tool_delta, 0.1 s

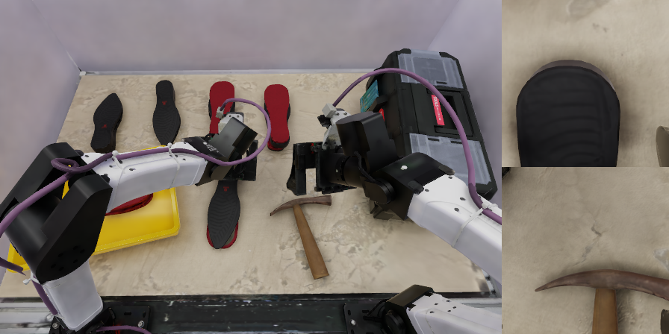R 128 553 275, -38 77 52, 92 28 26, 90. L -56 658 359, 3 81 59, 100 0 -6, 89. Camera 694, 0 87 49, 100 0 0

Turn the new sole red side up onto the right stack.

R543477482524515502501 L497499502500500500501
